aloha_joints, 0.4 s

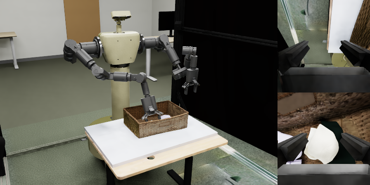R joints -35 112 38 -39 17 73 66, 524 22 40, 37 8 -93, -23 -96 -17, 78. L joints -124 -78 111 -111 -34 139 -39, 394 427 162, -6 1 -100, 3 -100 -1, 78. Camera 1909 -836 874, -83 44 -34, 47 88 0
[-2.169, -1.361, 1.942, -1.939, -0.596, 2.427, -0.687, 1.00, -0.610, 1.961, 0.670, -0.677, 0.292, 1.273, 1.147, 1.00]

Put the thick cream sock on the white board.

[-2.164, -1.364, 1.944, -1.942, -0.594, 2.425, -0.689, 1.00, -0.609, 1.970, 0.677, -0.645, 0.286, 1.249, 1.138, 1.00]
